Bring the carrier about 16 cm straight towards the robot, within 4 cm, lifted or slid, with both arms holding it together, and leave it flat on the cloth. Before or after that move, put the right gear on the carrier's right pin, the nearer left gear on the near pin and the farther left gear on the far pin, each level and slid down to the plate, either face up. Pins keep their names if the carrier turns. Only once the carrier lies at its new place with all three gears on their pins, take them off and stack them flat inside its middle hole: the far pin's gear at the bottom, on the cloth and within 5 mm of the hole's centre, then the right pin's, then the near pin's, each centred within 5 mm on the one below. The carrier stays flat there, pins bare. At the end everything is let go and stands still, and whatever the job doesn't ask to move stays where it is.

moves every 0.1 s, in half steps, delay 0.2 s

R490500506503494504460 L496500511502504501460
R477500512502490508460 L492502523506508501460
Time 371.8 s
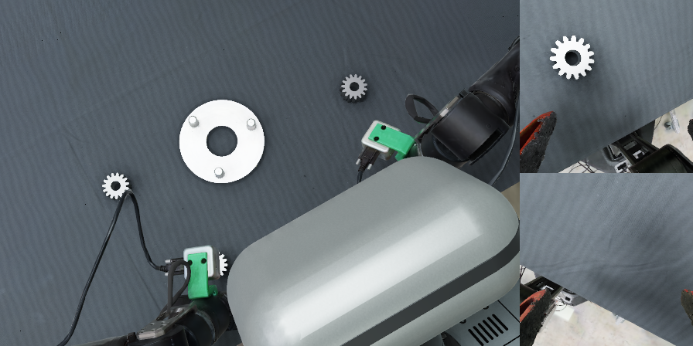C581 R550741284489599489555516582093 L487741245529591529594467510093

R474500513503490511460 L489502528508506502460
R472502517503490511479 L484504528507504504478
R471502518503488511491 L486504529507506504490
R470500520505488512500 L486504533507508504500
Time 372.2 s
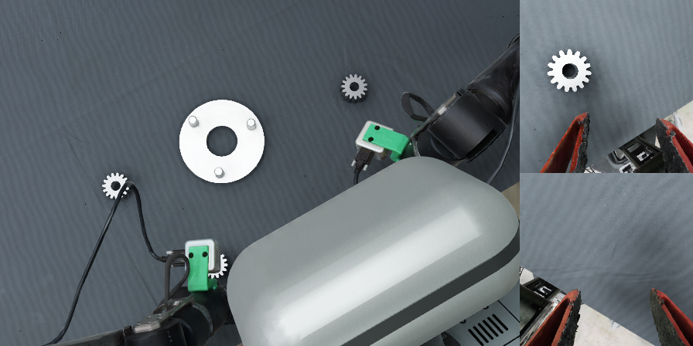C581 R547741285486598488549517585044 L486741248530590530594467504043

R470500520505488512500 L487502532507508504500
R471500518505488512500 L484502532507506504500
R470500520506490510500 L485502531508506502500
R471500518504490509500 L485504531508508502500
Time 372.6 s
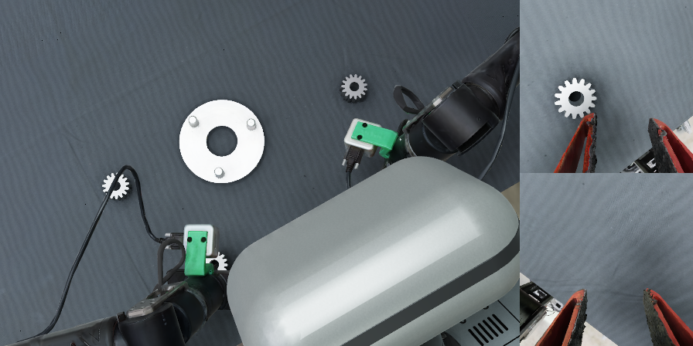C581 R542742287480597488540519589039 L485741254531589533595469496038

R470500517505488512500 L485504531507508504500
R470500520505488512500 L484504532507506504500
R471500518503488511500 L487502532507506504500
R479500518504492509500 L489502524505504503500
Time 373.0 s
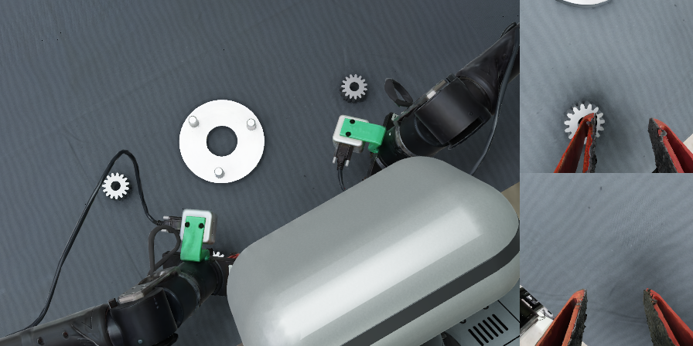C581 R537742290475596489532519593039 L483742259532588535595470488038

R478500515504492509500 L491502525506506501500
R475500516504490509500 L489502528508508502500
R473500519504490509500 L485502531507508504500
R470498520506488510500 L487502532507508504500
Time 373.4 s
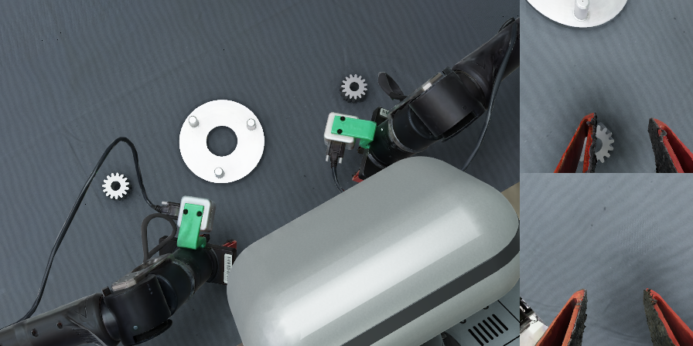C581 R533743292470595488525520595039 L482742264533587538594472482038

R470500520505488512500 L487502532508508502500
R476500514504492509500 L489502524506504501500
R480500516504492509500 L489502524505504503500
R475498516504488509500 L489502528505508503500
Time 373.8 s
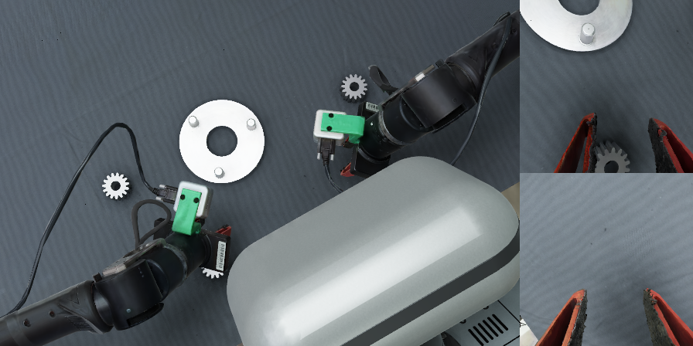C581 R529743294465593487516519597039 L480742270534585540593475474038

R473500519504490509500 L489502533507508504500
R470498520505490512500 L486502533508508502500
R471500518505488512500 L491502532508508502500
R478500515502492508500 L491502525505504503500
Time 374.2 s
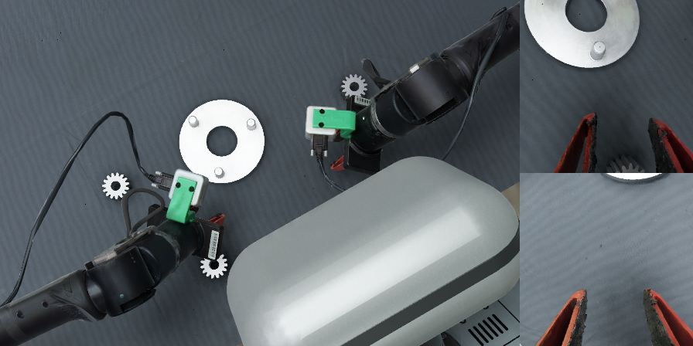C581 R524743296461591487508518598039 L477743275535584541592477468038

R478498515503492506500 L494502524506506501500
R475498516504488509500 L493502528506508501500
R472498517505488512500 L487504532507508504500
R473498519505490512500 L489502533508508502500
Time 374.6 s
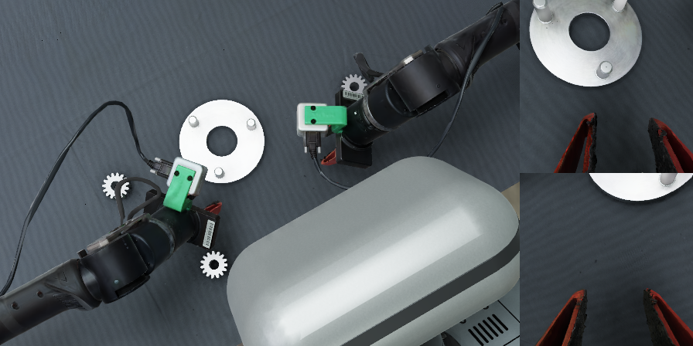C581 R520744299457589485501517599039 L476743279537582543590480462038

R473498519504490509500 L491502532508508502500
R478498515503492506500 L492502523505506503500
R476498514504490509500 L494500524505506503500
R473498515503488511500 L493500528506508501500
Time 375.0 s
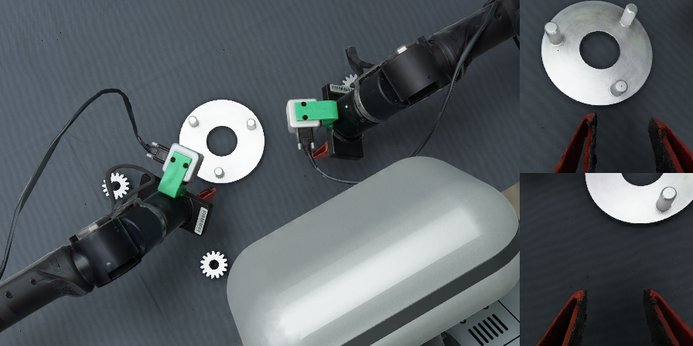C581 R516744301453587484493515599039 L474744285538581545588483456038

R474500518503490511500 L491502532506508501500
R473500519504490509500 L489502533508508502500
R472498517504488509500 L491502532508508502500
R476496514504492509500 L494502524505506503500
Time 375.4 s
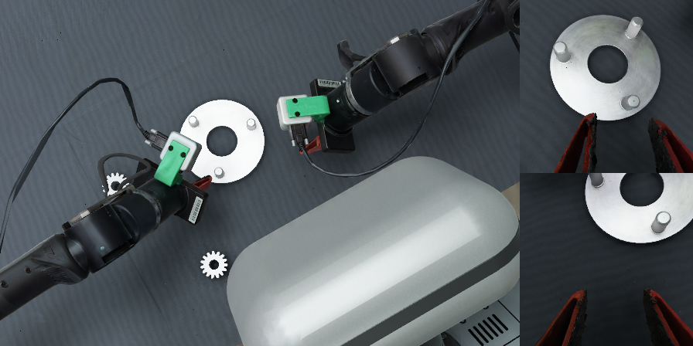C581 R512745303449584481484512598039 L473744290540579546585486450038

R478498515504492509500 L494502524505506503500
R477498517504490509500 L494502527506508501500
R475498516504490509500 L491502529506508501500
R476498514504490509500 L492502527506506501500
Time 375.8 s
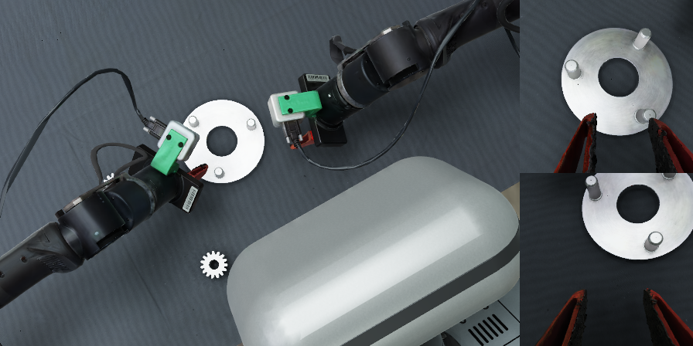C581 R508745305446581479477510597039 L471744295542578547582490444038

R479498513502492508500 L494502524505504503500
R481498514502494508500 L496502520503506502500
R482496513503494506500 L496500519504506500500
R487496511503496504500 L496500516
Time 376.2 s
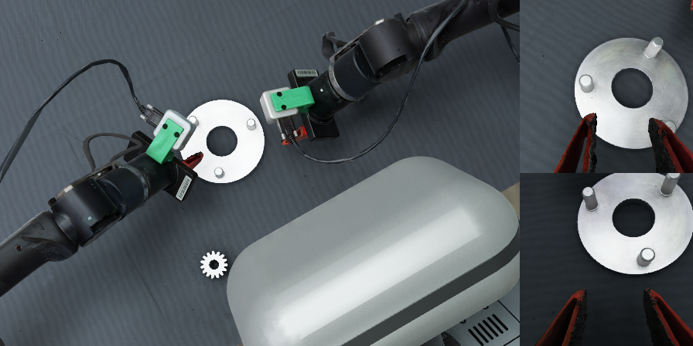C581 R504745307443579476470507595039 L470745299543576548580493440038

R485496510502496505500 L496502511502502501500
R485496510503494506500 L498502512502504501500
R487496511503494506500 L497502514503504502500
R488496509503496506500 L497500514
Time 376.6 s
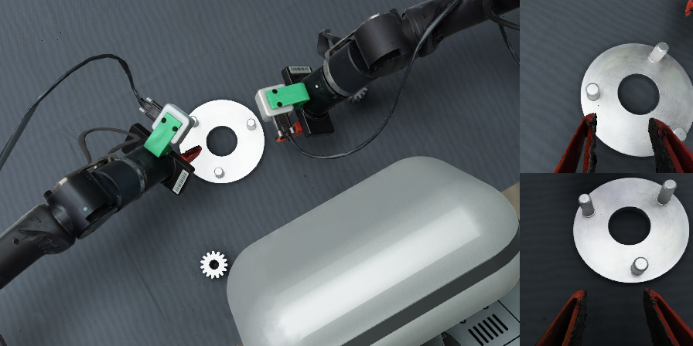C581 R502746308442577475467505594039 L469745302545575549578495437038

R487496511503496504500 L498500512502502501500
R488496509503496504500 L498500512502504501500
R488496509503496504500 L497502510
R489496508504496505500 L497500510502502501500
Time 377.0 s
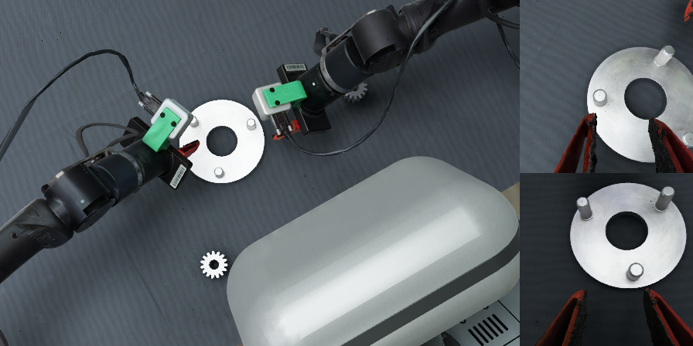C581 R500746309441576474464504593039 L468745304545575549576496435038

R488496509503498506500 L500500509
R488494509502496505500 L500500509503502502500
R492498510 L500502509
R491496509503498504500 L497502510503502499500
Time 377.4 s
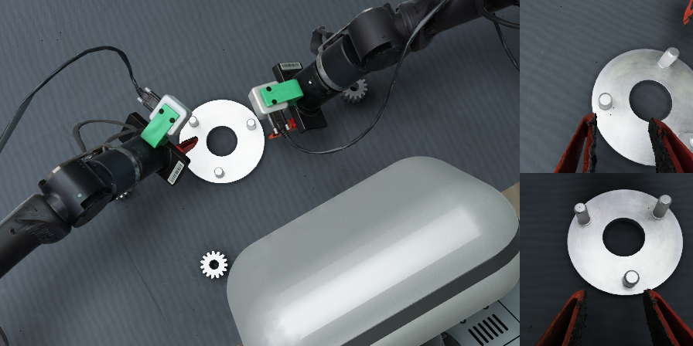C581 R499746309440575473462503593039 L468745306546574549575497434038

R489496508504496505500 L497502510
R488496509504496505500 L496502507502502501500
R490496510 L498502508
R491494509502496505500 L498502508502502501500
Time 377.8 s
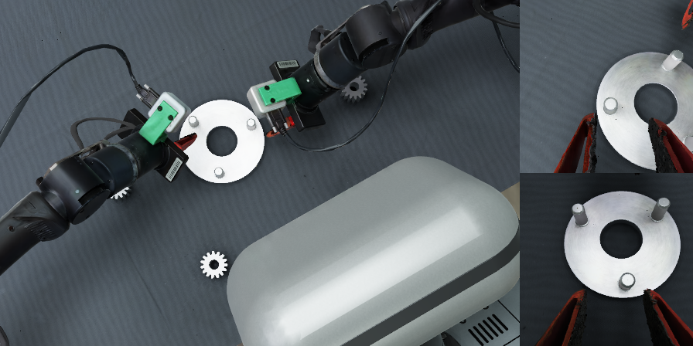C581 R498746310439574472460502592039 L467745307546573550574499433038

R492494507 L500500509
R493496508 L500500504
R494496506
R496494507
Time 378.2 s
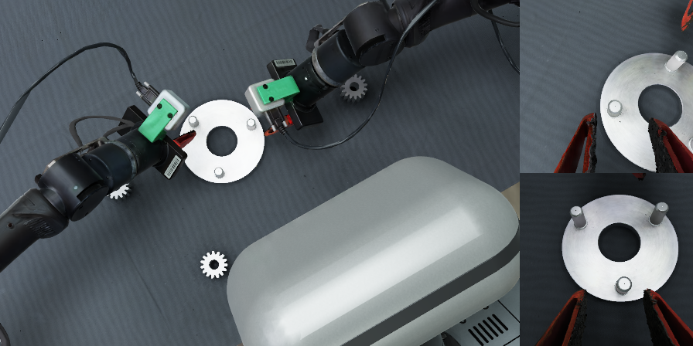C581 R497746310439574471459501591039 L467745308547573550573499432038

R496494507
R496494507
R497496505
hold
hold
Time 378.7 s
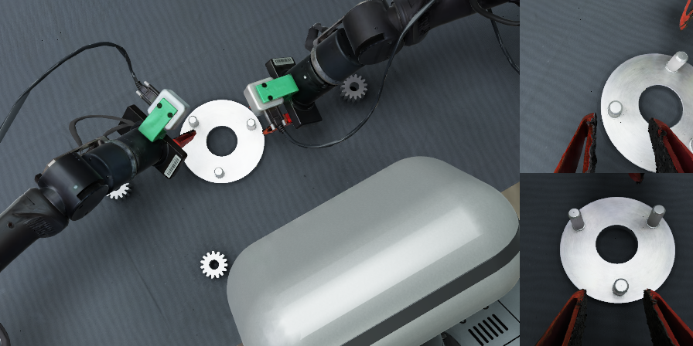C581 R496746311438573471458501591039 L467745308547573550573499432038

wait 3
R497510501 L503510504
R494518499 L505518507
R493522496 L508524507
R493522492 L510526503
R495518493 L509520500
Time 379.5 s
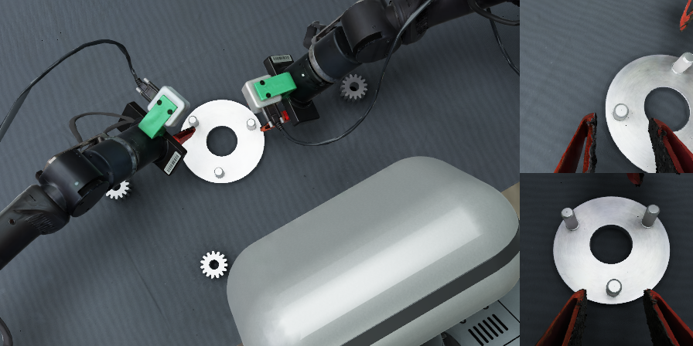C581 R495747312438573472459500591039 L467747310546573550573500432038

R497516494 L509518500
R497516494 L508518502
R497516494 L506520501
R497516494 L506518501
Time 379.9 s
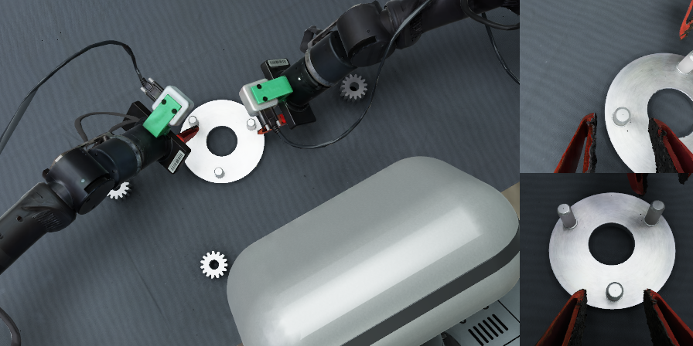C581 R494750312438573472459500591039 L468750311546573550574500432038

R497514494 L507516499
R496514495 L507514499
R497512494 L507514499
R497512494 L504512500
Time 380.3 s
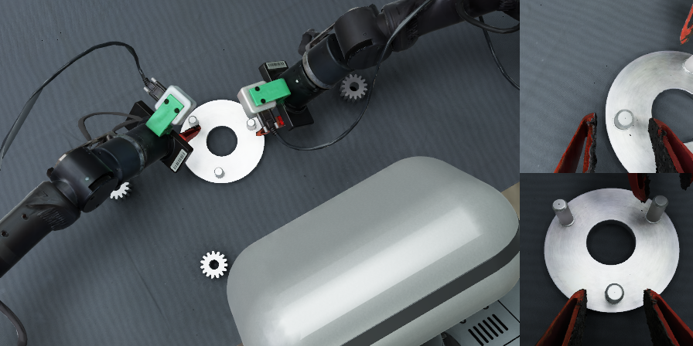C581 R494752311438573472459500591039 L468752312546573550574500432038

R497510494 L504512500
R498510495 L504512500
R498510495 L505512498
R498510495 L505512498
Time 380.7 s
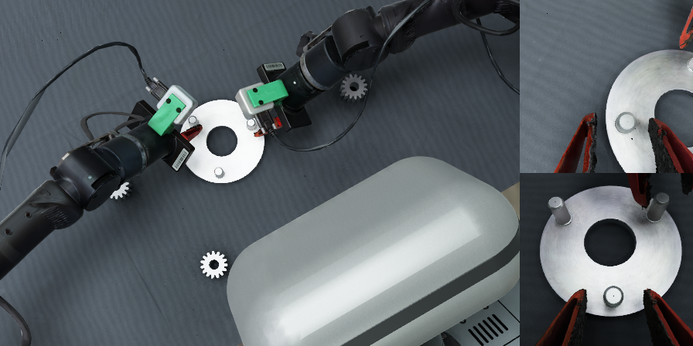C581 R493753311438573472459500591039 L469754313546573550573500432038

R498510495 L505510498
R498510495 L505510498
R498512495 L504510500
R497510494 L504512500
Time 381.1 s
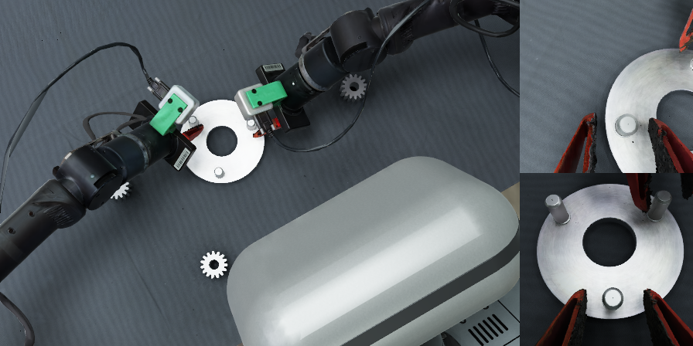C581 R493754311438573472459500591039 L469755313546573550573500432038

R497510494 L504512500
R498510495 L505512498
R501508494 L505508496
R501506494 L505506496
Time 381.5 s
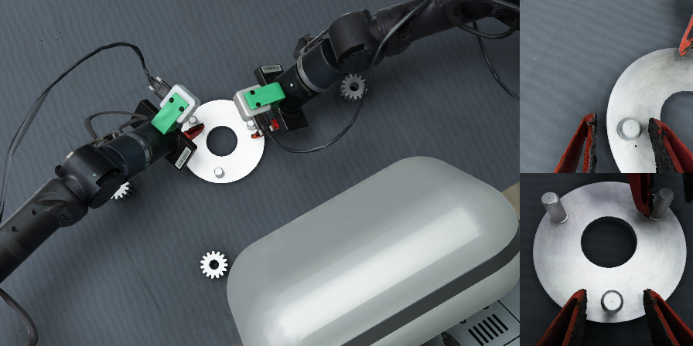C581 R492756311438573472459500591039 L469757314546573550573500432038

R500504496 L504504497
R500504496 L504504497
R501502494 L502504497
R500502496 L502502497
hold
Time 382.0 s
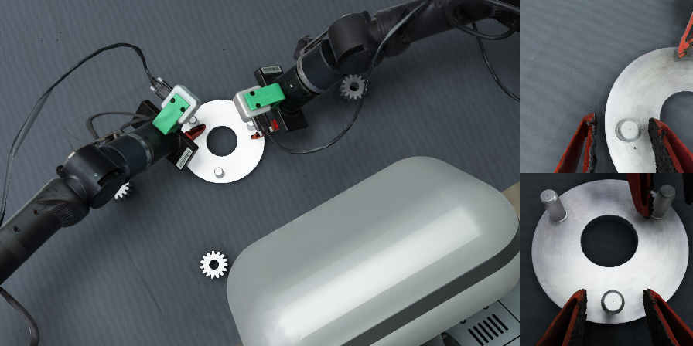C581 R492756311438573472459500591039 L470757313546573550573500432038

hold
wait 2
R501500498500500500462 L500500500500500500462
R501500498500500500462 L500502500500500500462
R500500500500500500477 L500500500500500500477
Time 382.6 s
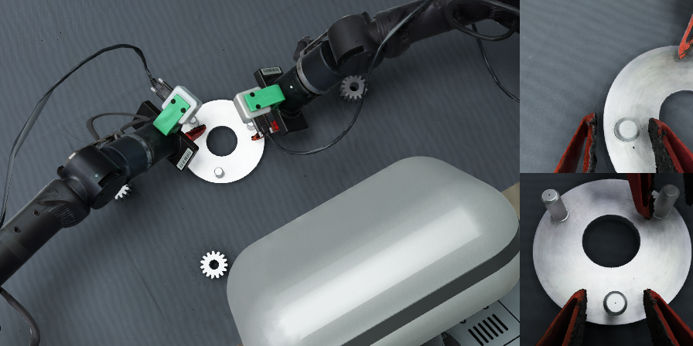C581 R492756311438573472458500591032 L470757313546573550573500432030

R502500501500502500487 L500500500500500500486
R500500500500500500487 L500500500500500500486
R501502503501500498487 L500500500500500500486
R505494496 L503494495
R505484487 L506486490
R511486481500502500490 L511488481
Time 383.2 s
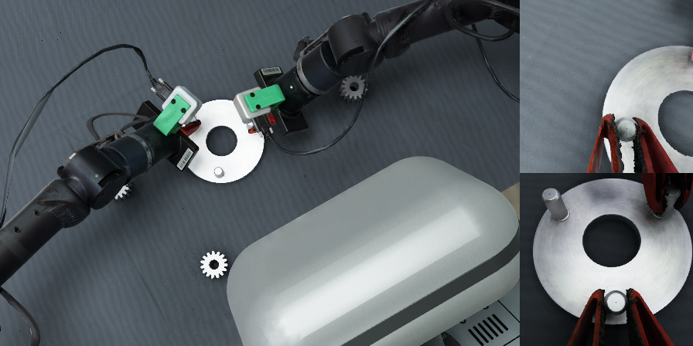C581 R492757311438573472458499591015 L470757313546573550573500432014

R513490473 L514490478500504500490
R514492471 L516492475
R514492471497502501490 L516494475
R513494473 L517494477
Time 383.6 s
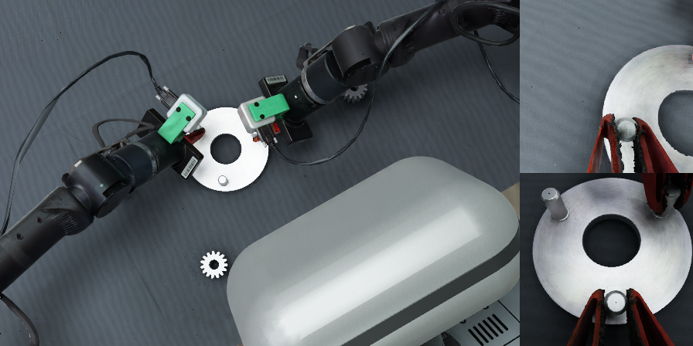C581 R494756307439574473459500591015 L472757309547574549573499432014

R513494473 L517494477
R513492473 L517494477503502499490
R514492471497504501490 L518494476
R512494470 L518494476501504498490
